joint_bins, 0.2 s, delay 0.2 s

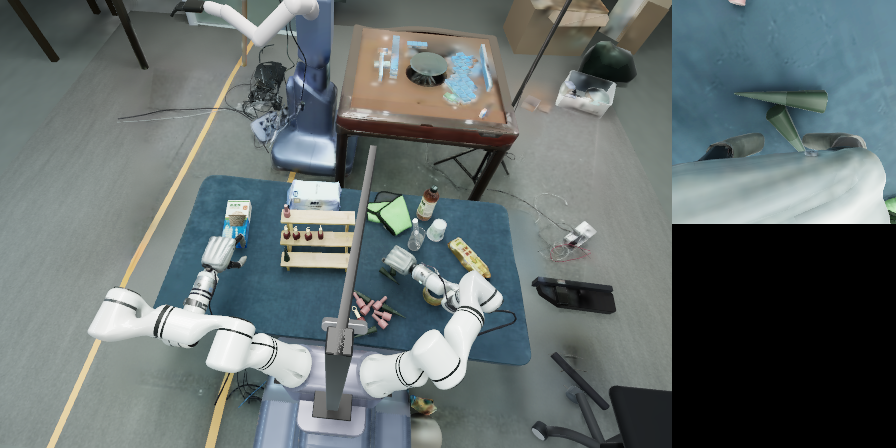R joints 53 -86 -10 -61 -92 54 -10, 454 -202 46, 16 0 -99, 51 86 8, 37, tips -4 97 125, -12 131 143, -19 82 91, -37 86 78, -52 84 64. L joints -7 -45 -1 -124 88 87 18, 325 333 304, 47 -39 -79, 88 23 41, 27, tips -30 93 118, -27 116 153, -7 83 92, 3 93 75, 22 92 73. Camera -185 -1 1327, 54 4 -84, 10 -99 2

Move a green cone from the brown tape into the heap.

128 127 128 129 128 128 128 108 128 128 128 128 128 128 128 128 128 128 128 128 128 128 128 128 128 128 128 128 128 128 84 128 128 128 128 128 128 128 128 128 128 128 128 128 128 128
